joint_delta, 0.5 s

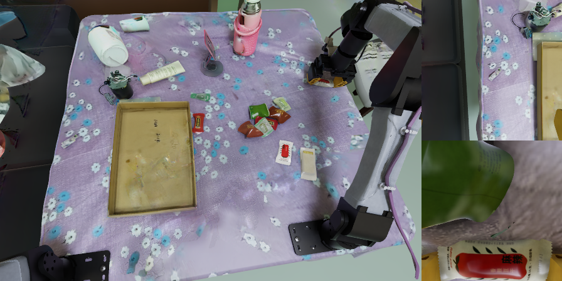R joints -18 143 124 -72 0 -4, 455 -457 12, -2 0 -100, -23 -97 0, 67. L joints 12 78 102 -85 6 11, 275 347 319, 49 -1 -87, -2 -100 0, 93. Camera 29 12 559, 41 -10 -90, -13 -99 5

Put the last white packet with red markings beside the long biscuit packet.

R500436501505501501498
